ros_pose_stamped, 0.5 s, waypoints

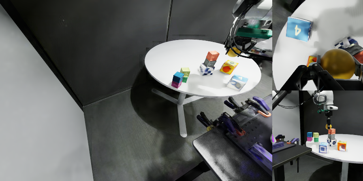R 474 -293 209, 4 -1 -100, 84 54 3, 62. Camera 132 545 598, 65 -26 -71, -43 -90 -7
pose: {position: {x: 0.4736, y: -0.2929, z: 0.2094}, orientation: {x: 0.478, y: 0.878, z: 0.006, w: 0.021}}
gripper: {position: 0.0624}

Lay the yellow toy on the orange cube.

pose: {position: {x: 0.4941, y: -0.4149, z: 0.1583}, orientation: {x: 0.575, y: 0.818, z: 0.000, w: 0.000}}
gripper: {position: 0.0222}
